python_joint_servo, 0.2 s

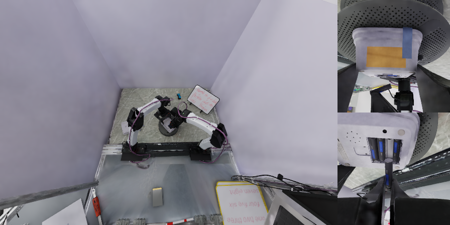R joints 50 86 69 -58 -3 95, 172 -36 147, 13 22 -97, -69 -68 -25, 9. L joints -39 117 100 -76 12 -82, 248 13 121, -16 -14 -98, 68 -74 -1, 84. Camera -160 12 972, 50 -3 -87, 1 -100 3
right.servo_j([0.868, 1.495, 1.196, -1.019, -0.045, 1.657])
right.gripper.move(0.009)
left.servo_j([-0.685, 2.045, 1.751, -1.325, 0.207, -1.433])
left.gripper.move(0.084)

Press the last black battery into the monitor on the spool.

right.servo_j([0.860, 1.494, 1.183, -0.990, -0.033, 1.683])
right.gripper.move(0.000)
left.servo_j([-0.684, 2.097, 1.730, -1.322, 0.142, -1.438])
left.gripper.move(0.042)
